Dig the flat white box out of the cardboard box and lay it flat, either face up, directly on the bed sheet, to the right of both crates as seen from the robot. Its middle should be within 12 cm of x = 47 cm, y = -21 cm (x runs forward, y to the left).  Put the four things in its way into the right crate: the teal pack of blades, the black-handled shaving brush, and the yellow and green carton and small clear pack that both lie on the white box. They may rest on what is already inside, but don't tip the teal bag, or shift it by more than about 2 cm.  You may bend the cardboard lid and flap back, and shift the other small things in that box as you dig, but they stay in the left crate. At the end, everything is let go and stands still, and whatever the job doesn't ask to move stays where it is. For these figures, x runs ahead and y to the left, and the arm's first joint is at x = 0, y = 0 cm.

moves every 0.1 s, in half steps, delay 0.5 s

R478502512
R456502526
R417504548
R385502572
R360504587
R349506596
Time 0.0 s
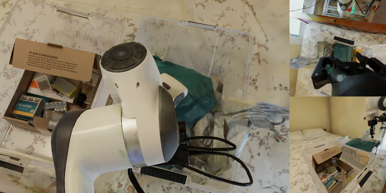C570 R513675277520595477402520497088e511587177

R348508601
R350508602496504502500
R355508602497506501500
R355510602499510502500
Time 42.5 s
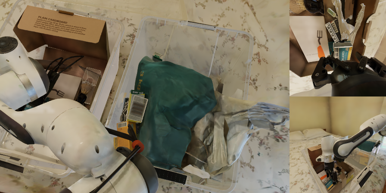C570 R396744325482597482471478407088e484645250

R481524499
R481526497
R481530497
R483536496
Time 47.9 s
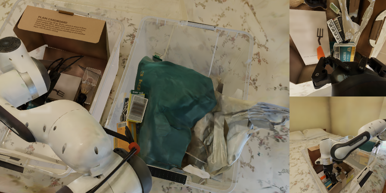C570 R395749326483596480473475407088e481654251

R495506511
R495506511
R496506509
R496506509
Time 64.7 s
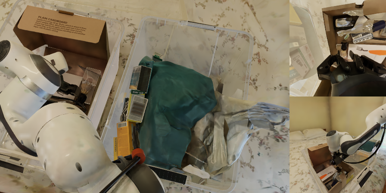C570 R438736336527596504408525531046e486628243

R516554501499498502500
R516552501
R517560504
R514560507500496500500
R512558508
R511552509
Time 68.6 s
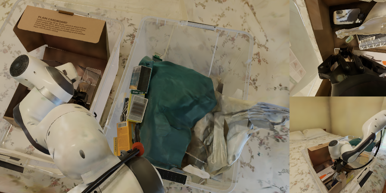C570 R441755336526596505407524529039e485636247

R501500496
R501498496
R501498496
R501498496
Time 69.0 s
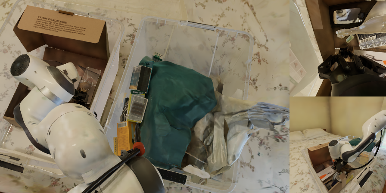C570 R441755337526596504407524529039e486636247

R501498496
hold
hold
hold
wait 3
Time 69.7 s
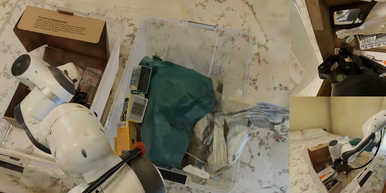C570 R441755336526597504407524529039e486635247

R494474501
R487450501
R483412496
R485382490
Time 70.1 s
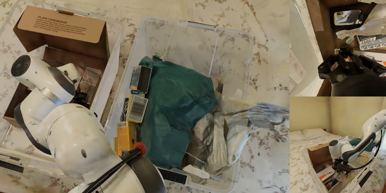C570 R441755336526597504407524529039e486635246

R494352484499498497490
R503332478
R512324472500496500490
R517322468
R522324467500496500490
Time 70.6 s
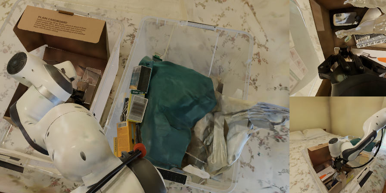C570 R439746336524597505407522530039e487630244

R522326467
R532334456500496500490
R539340449499496502490
R565362428501496503490
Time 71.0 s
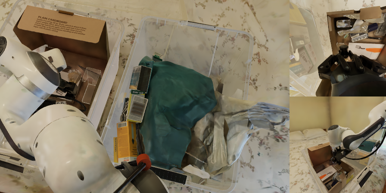C570 R437721334523597507407520530038e489619237

R586378411502496504490
R610414389504496505490
R625442377506494506490
R634472368507494507490
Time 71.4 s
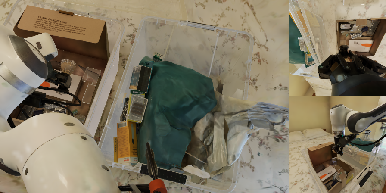C570 R440695330522597508406519529038e495607227

R638490366508494506490
R637506368510494507490
R633512373512494508490
R613534395512494508490
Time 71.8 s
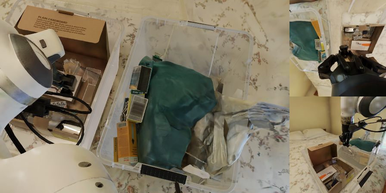C570 R452679317519598509405515529038e503595210

R595554415512494508490
R563580446510494507490
R539596471507494507490
R521598490506496506490
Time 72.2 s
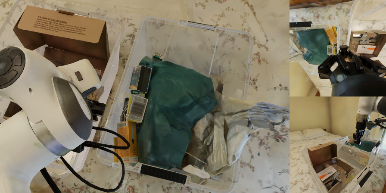C570 R472680299516598511405512528038e511588186

R511594505504496505490
R504572515504496505490
R500556522
R498530525
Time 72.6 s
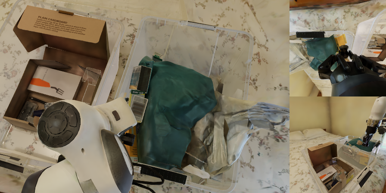C570 R485691286513598516404508527038e515587171

R497510527
R496496528
R497494527
R497494527
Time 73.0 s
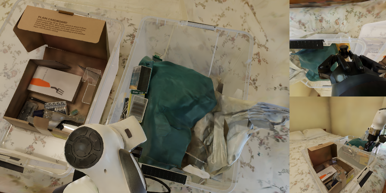C570 R487705283510598516404505527038e515587172

R498494525
R497494522
R498496518
R498498511
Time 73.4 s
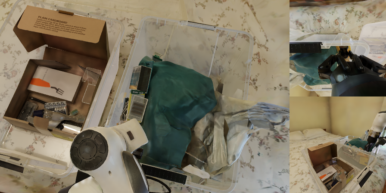C570 R487707284509598517404504527038e514587174

R499498504
hold
R501498496
R501498496
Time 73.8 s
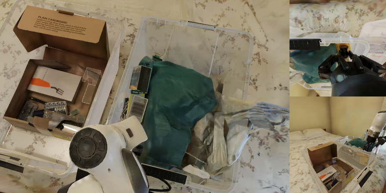C570 R486707286510598518403505526038e514587176

R501498496
R501498496
R501498496
R501498496
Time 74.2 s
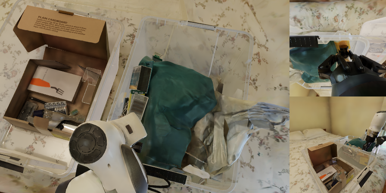C570 R486707287510598518403505526038e514587177

R501498496
R501498496
R501498496
R501498496
R501498496
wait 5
R499500497500500500514
R499500497500500500512
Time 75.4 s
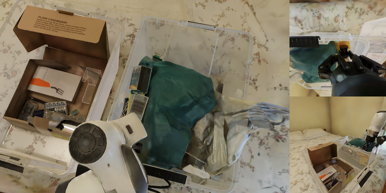C570 R487707287510598518404505526038e514587177

R499500497500500500512
R499500497500500500505
hold
hold
hold
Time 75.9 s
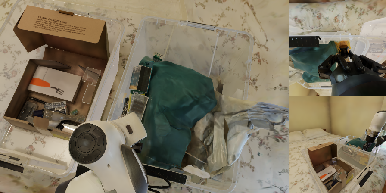C570 R487706287510598518404505526045e514587177

hold
hold
hold
hold
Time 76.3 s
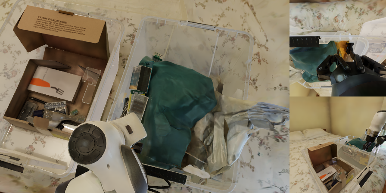C570 R486706287510598518403505526050e514587176

R495476497
R494452491
R484420502502512501500
R475396512502522504500
R463390538502542508500
R454396558501558510500
R445414579499568512500
R438432593498574513500
